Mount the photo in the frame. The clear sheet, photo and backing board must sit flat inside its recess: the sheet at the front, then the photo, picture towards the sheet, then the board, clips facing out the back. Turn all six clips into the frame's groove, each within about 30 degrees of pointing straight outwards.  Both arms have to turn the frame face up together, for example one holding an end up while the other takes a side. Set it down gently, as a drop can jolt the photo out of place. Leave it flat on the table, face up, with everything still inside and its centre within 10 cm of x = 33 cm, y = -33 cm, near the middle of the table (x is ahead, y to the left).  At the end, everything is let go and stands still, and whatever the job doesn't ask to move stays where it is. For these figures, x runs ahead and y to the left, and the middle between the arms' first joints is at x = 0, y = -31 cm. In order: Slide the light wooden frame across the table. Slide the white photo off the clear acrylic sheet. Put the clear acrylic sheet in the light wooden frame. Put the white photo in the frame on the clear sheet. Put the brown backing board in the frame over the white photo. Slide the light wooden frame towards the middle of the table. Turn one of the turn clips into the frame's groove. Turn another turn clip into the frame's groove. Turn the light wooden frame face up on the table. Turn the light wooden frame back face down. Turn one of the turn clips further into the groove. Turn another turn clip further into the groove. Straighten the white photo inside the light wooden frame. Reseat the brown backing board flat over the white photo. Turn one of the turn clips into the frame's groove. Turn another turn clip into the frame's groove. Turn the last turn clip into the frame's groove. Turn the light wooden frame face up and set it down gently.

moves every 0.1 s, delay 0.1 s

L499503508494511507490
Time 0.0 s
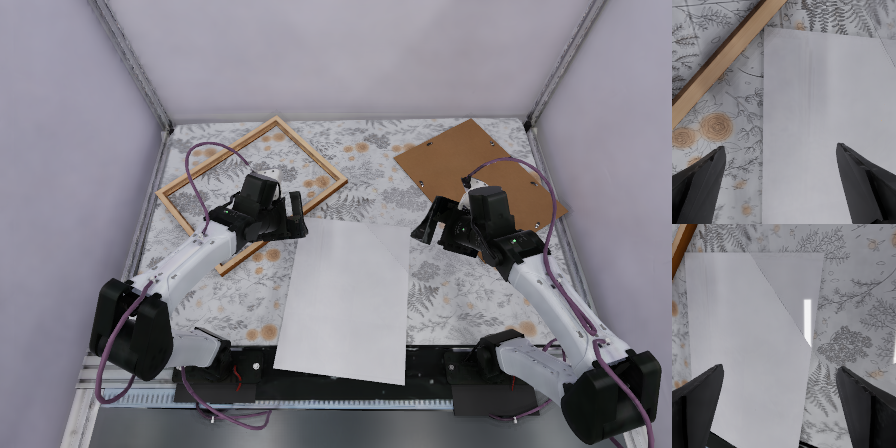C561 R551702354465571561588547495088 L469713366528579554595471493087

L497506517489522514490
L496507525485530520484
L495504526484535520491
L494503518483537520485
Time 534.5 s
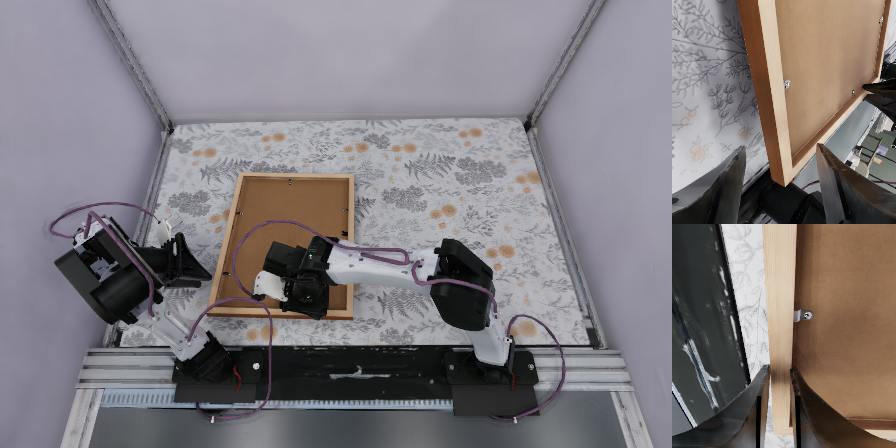C561 R484723317475596487505515599016 L420722339576562520564423499054

R498487496499500504490 L512508506501498494500
R497489497499500503490 L513506504500498494500
R496493499 L514505503500498494500
R495497501 L513503503501498494500
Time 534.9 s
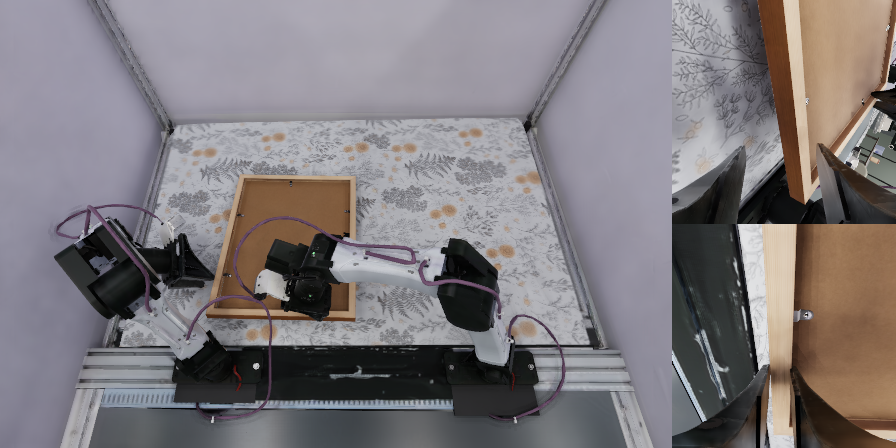C561 R485720315474595484505518598016 L421724341577561520562422498054

R495499502 L514503502501497494500
R495500502 L515504503500498494500
R495500502 L515504503500498494500
R495500502 L513502503500498494500
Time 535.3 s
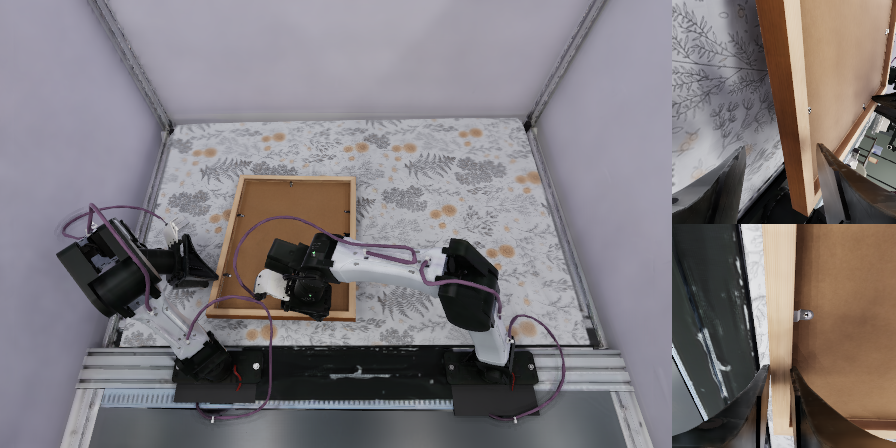C561 R485720315474595484505518598016 L424726341578559521561420498054

R495500502 L510501501500497495500
R495500502 L509499500500497495500
R495500502 L508498500500497496500
R496500502 L508498500500498496500
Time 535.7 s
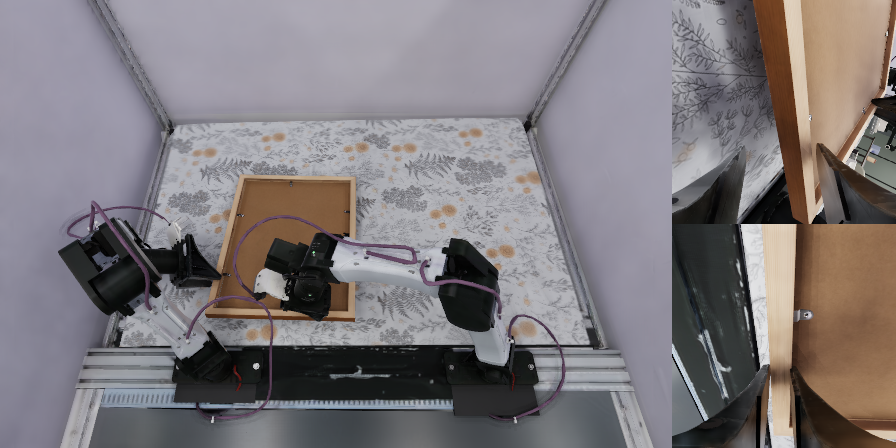C561 R484720315474595484505518598016 L424727342578558521560420499054

R497501502 L507498499500498496460
R498501502 L506498499500499496460
R499502501 L504498500500499498460
R500502501 L500501500502501501475
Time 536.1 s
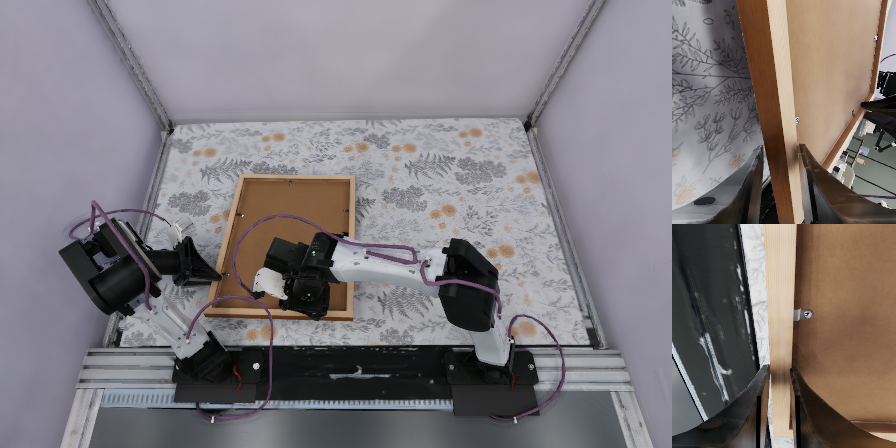C561 R484720315472595485506517598016 L426726341580555522556417501026

R500502501 L500501500502501501475
R500502501 L500501500502501501475
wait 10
L499501501501501501514
L499500501501501501511
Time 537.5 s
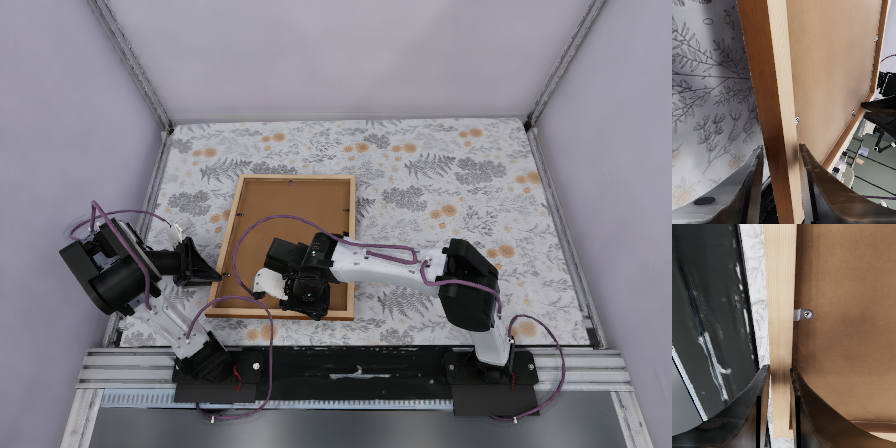C561 R484720315473595485505517598016 L427726341580555522556417501026

L499500501501501501510
R502501500
R503501500 L500498498496497498500
R503501500 L501498498496497498500
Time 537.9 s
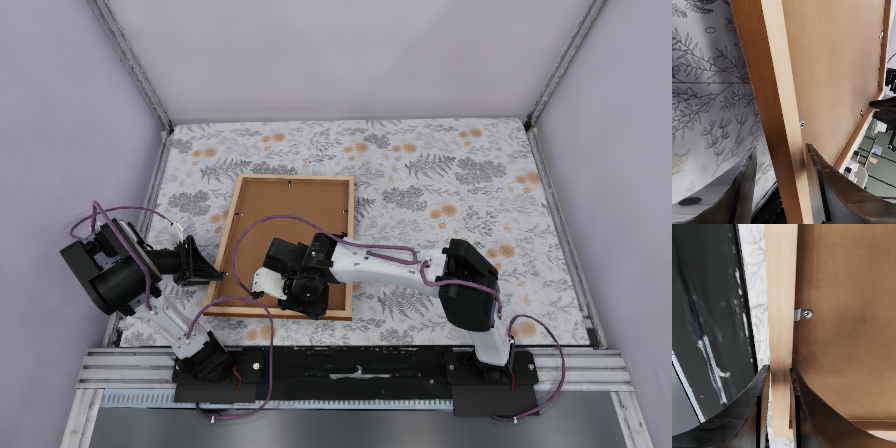C561 R483720316472595486505516599016 L426727342580556523558419495037

R503501500 L502498497496497498500
R503501500 L504499496496498498500
R503501500 L504499496496498498500
R503501500 L504500496497498499500
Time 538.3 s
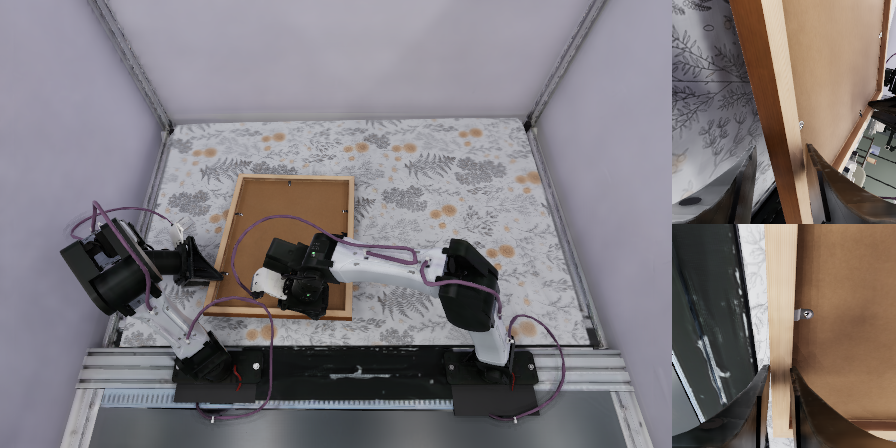C561 R483720316472595486505516599015 L427727341580555522558418497037

R503501500 L503500497497499499500
R503501499 L502500498
R503501499 L501500499498499499463
R503501500 L500500499498498499463
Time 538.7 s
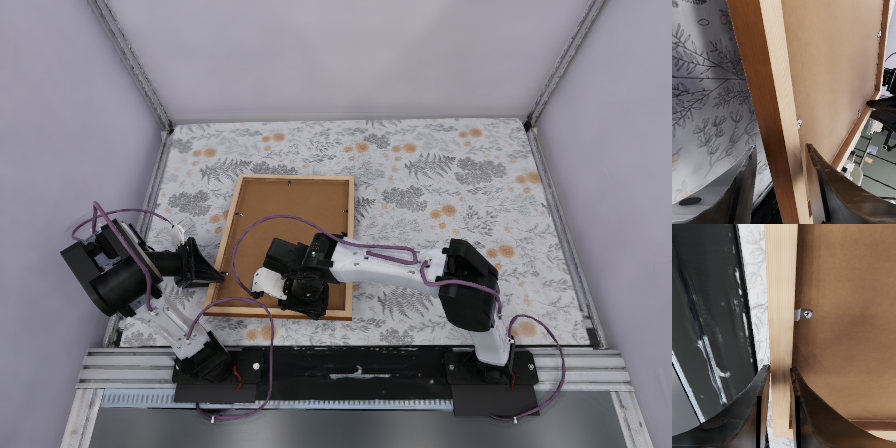C561 R483720316471595486505516599016 L428727341580555522557418498028

R503501499 L500501500499499500473
R503501499 L500500500499499500473
R503501499 L500500500499500500473
R503509498503501503490 L501497499
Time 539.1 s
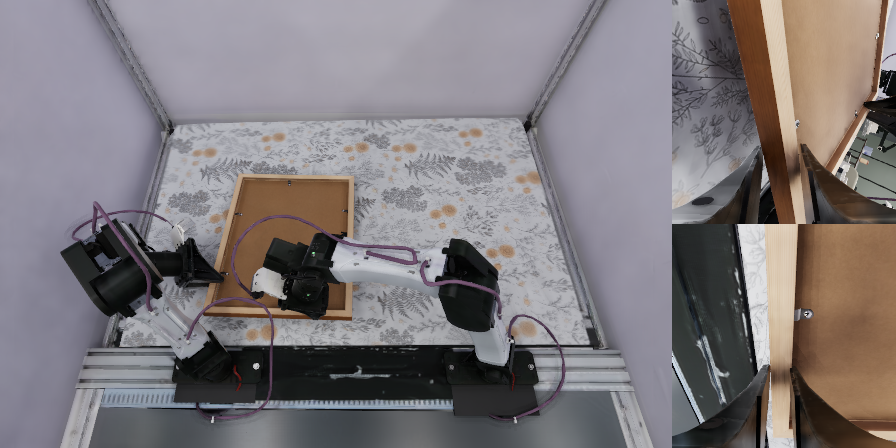C561 R483720316472595486505516599016 L428727341580555522557418500027

R503517497506502507490 L502494499
R504525496509502511490 L503491498
R505526494510502513490 L506486496
R504524495510502514490 L508483495
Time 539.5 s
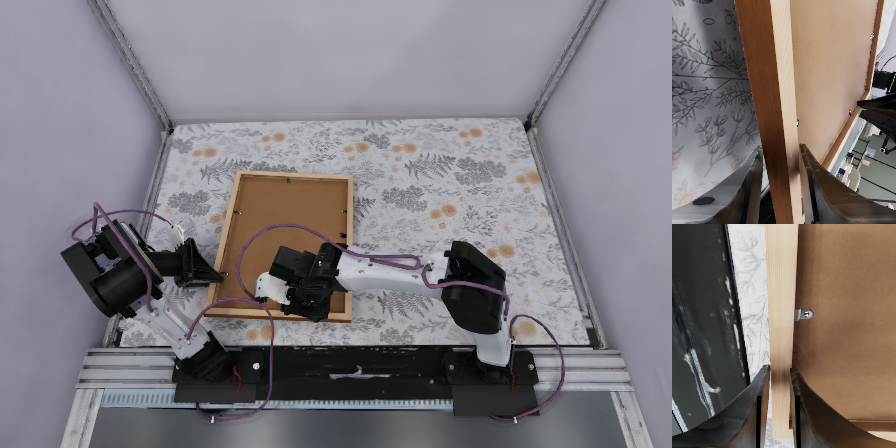C561 R483726315464593493504509599016 L427726341579557523558419500026

R504524495510503514490 L509482494
R503516496507502510490 L508485495
R503509497504502506490 L507488496499500497490
R504503497502502503516 L505490497499500497490
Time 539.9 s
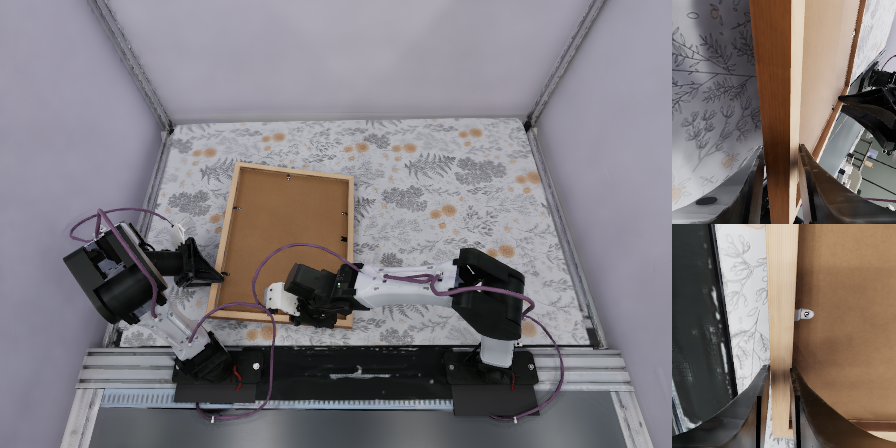C561 R484732315455589500504502600016 L428724340578558523560420499024

R505502497501502502516 L505491497499500496490
R505502497501502502515 L505491497499500496490
R503499499 L506491497498500496490
R501499501 L506491497498500496490
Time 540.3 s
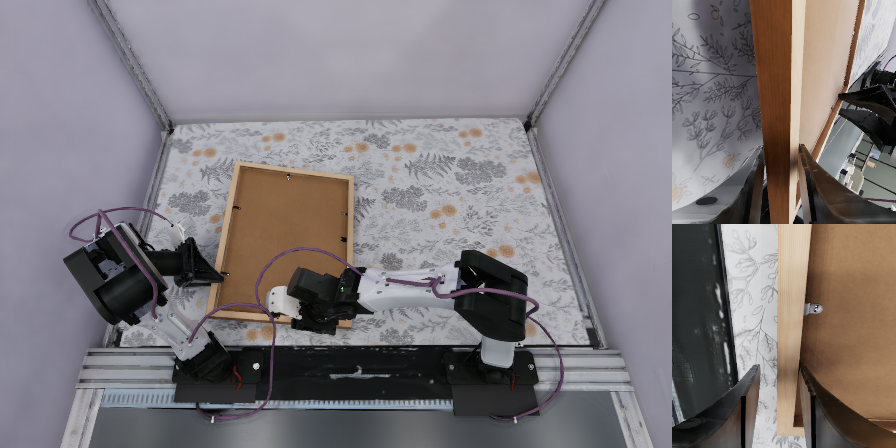C561 R485732313454589500503501600030 L428724340578558523560420498024

R500499502 L506491497498500496490
L505491497498500496490
R503489500 L504493498499500497490
R505478499 L503495500
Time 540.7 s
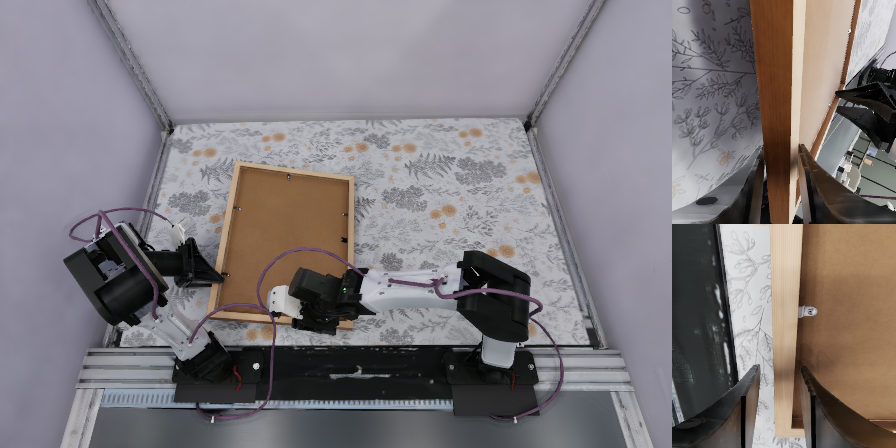C561 R484732314453588501504501600030 L429723339579557522558419499024

R507468499 L501497502
R508462498 L500498504
R513458502500502498500 L499499504
R520457506499505498500 L499499504
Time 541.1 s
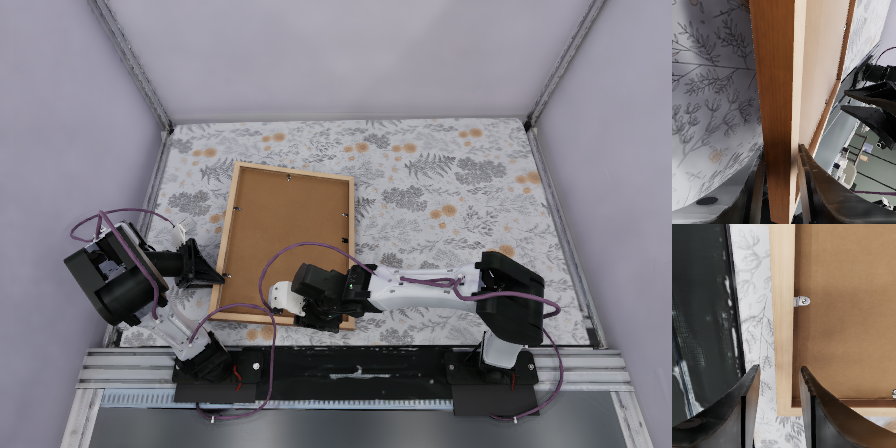C561 R486722313451587502505500600030 L430722338580556521557418499024

R525461508499507497500 L499499504
R532468516499511497500 L499499504
R536474523499514497500 L499499504
R541479528499517497500 L499500504
